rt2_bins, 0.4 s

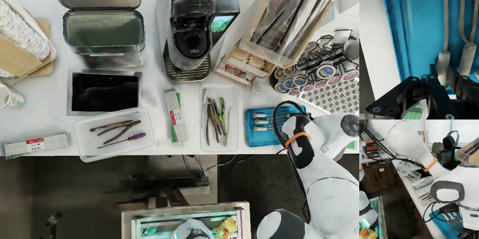R 452 -477 26, -2 -26 -97, 100 -2 -2, 21. Camera 447 205 891, 6 -16 -98, -2 -99 16

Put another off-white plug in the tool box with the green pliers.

0 128 128 129 129 128 127 255
